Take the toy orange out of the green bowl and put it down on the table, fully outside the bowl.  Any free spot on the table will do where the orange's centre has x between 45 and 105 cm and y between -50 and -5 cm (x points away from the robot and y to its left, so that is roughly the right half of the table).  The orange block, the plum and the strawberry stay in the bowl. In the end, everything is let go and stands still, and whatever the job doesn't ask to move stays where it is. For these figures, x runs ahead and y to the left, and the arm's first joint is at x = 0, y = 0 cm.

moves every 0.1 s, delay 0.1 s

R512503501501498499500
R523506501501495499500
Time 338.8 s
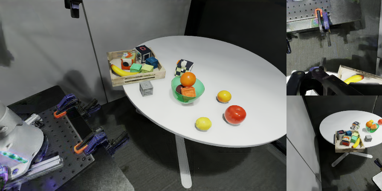C546 R443532373477597490448497586088e394432285

R546512502502491498500
R565518502502487497500
R582522504503485497500
R592524506502484497500
R597525508502484498500
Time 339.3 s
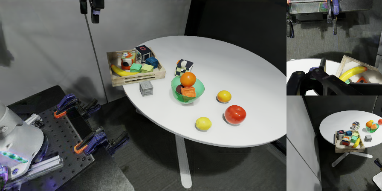C546 R459536373482598491439495579088e400431290

R599526509502484498500
R599527510502484497500
R599528510502483497500
R599529510502483497500
R599531510502483496500
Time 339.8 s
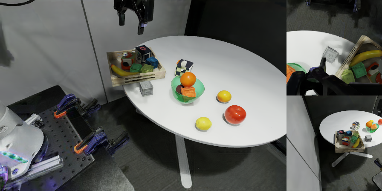C546 R495546375487599493424494564088e421433306

R599533510502483496500
R599536509502483496500
R597539509502483496500
R597542508502483496500
R592548508502483496500
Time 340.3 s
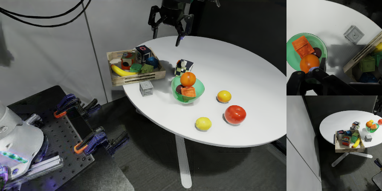C546 R527559377493600496413495548088e441442318

R588553508502483496500
R573556508502483496500
R560556508503483496500
R541547508503485496500
R528538508503487496500
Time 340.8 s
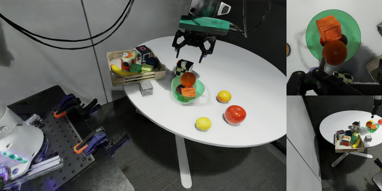C546 R548577377497600498405498532088e457455325

R518521507502491497500
R513508505502494498500
R511500504501496498500
R510497503501498498500
R510497502
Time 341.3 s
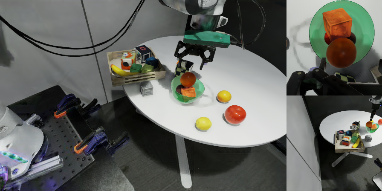C546 R551585379498600499403499525088e462460327

R509498501
R508499501
R506501500
R503502500
R501502501
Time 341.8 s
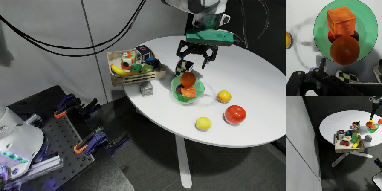C546 R554584379500600500403500523088e463461326

hold
hold
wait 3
R502510501
R504520503
R504534504
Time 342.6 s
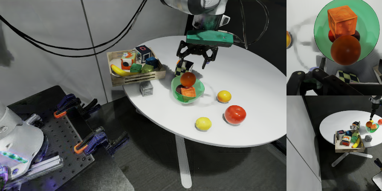C546 R554585379500600500403500523088e464463327

R504545504
R503545503
R503542503
R503530503
R504521503
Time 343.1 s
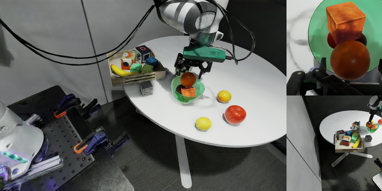C546 R554601380499600500403499523088e468469329

R503510502500500500460
R503503502500500500460
R502499501500500499460
R501497501500500500460
R501498500500500500460
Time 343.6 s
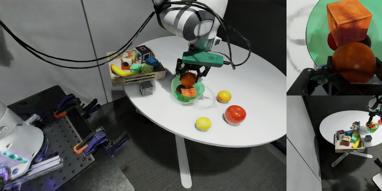C546 R555604380500600500403500523069e469472330

R500498500500500500460
R500498500500500500460
hold
R500490500
R500482500
R502467500
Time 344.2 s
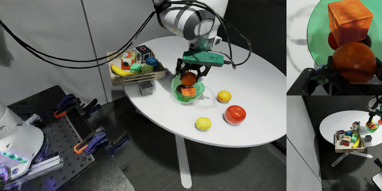C546 R555603381500600500403500523069e469472330

R504454500
R521452505500508501490
R539455510500515500490
R555479516501522500490
R565503520501525500490
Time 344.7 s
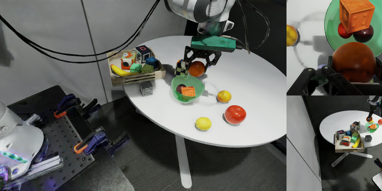C546 R566586383503600501405502532069e470473330

R556539520502527500490
R545564520503528500490
R528574516502520501490
R516571514502512501490
R510556512501506501490
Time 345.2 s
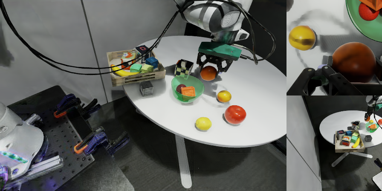C546 R580604386504600501417503556069e477493333

R507543512502504500490
R506528511502503499490
R505519510502503499490
R504510509502502499490
R504504509502502500490
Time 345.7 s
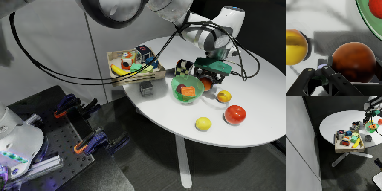C546 R581617387504600501418503557069e479507334

R502502508
R501502506
R499502505
R498502505
R497502504
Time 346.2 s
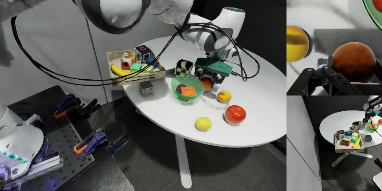C546 R582617388504600502419502558069e479510334

R497502503
R497502503
R497502502
R497502502
R498502501
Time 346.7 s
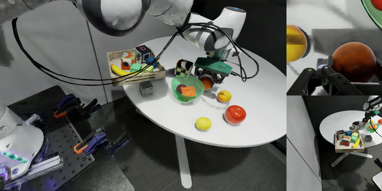C546 R582617389504600502419501559069e479511334

R498501500
R499502499
R499501499
R499501499
R499501499
R499501499
R499501499
R499501499
R499501499
R499501499500500500520
R499501499500500500520
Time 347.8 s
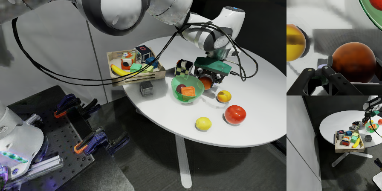C546 R582617389504600502419502559069e479511334

R499500499500500500520
R500497500500500500513
R503482501
R504471502
R504454502
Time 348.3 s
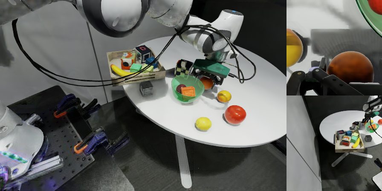C546 R581618389503600502419501559088e479510334

R502440501
R499430499
R497426497
R495435496
R493445495
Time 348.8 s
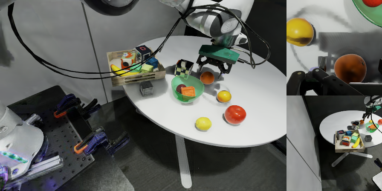C546 R583601390504600503419502559088e478501334

R493464495
R493479495
R494488496
R496491496
R497490497
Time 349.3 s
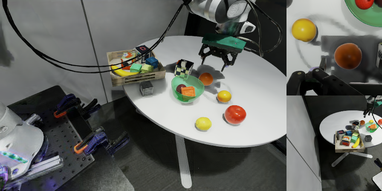C546 R582592390503600503419501559088e477494334

R498489498
R499489498
R499491498
R499495498
R500499498
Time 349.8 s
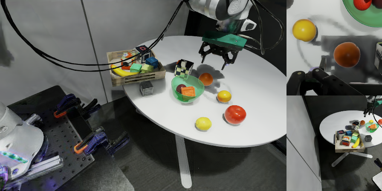C546 R581589390503600503419501559088e477491333

R500502498
R501503498
R502502499
R503501500
R503500501
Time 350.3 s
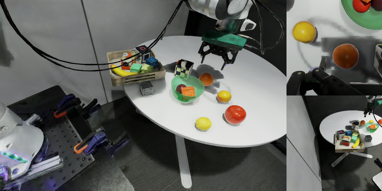C546 R581590389503600502419501559088e476491333

R503500501
R503500501
R503500501
R503500501
R503500501
R503500502
R502501501
R502501501
R501502501
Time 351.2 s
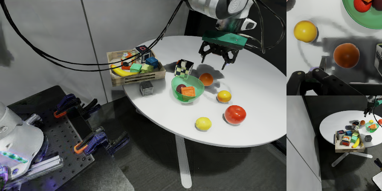C546 R581589389503600502419501559088e476491333

R501502501
R501502501
R501502501
hold
hold
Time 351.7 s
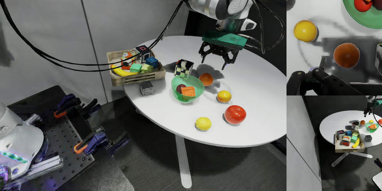C546 R581589389503600502419502559088e476491333

done
